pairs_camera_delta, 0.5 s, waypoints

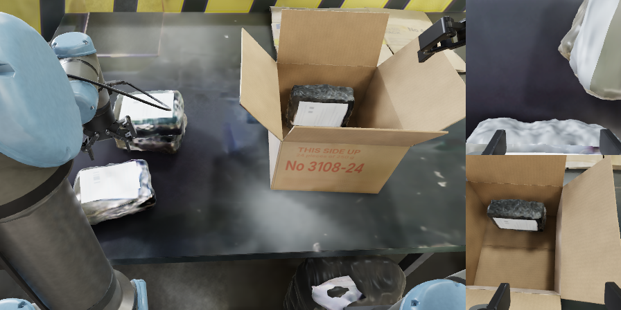R 375 -173 598, -3 19 98, 100 -3 4, 87. L -318 -3 885, -2 67 74, 94 -24 23, 87. Camera 761, 3 -64 -77

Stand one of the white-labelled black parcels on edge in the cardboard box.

L: position x=-20 y=+12 z=+14 rotation rx=+1.1 ry=+0.3 rz=+1.2 grip=+1
